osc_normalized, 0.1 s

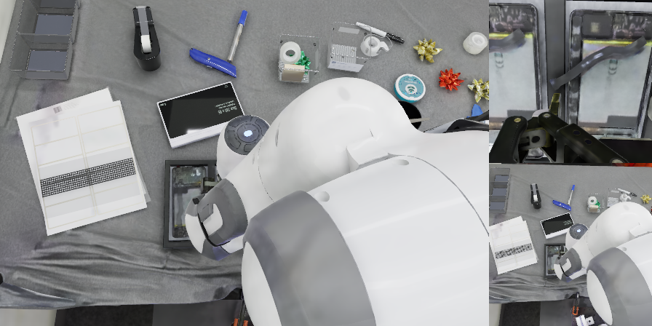R 398 140 27, 0 0 -100, -2 100 0, 88. Camera 154 182 899, 35 -7 -93, -1 -100 7

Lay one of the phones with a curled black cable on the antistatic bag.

[0.000, 0.000, 0.000, 0.000, 0.000, 0.000, -0.99]
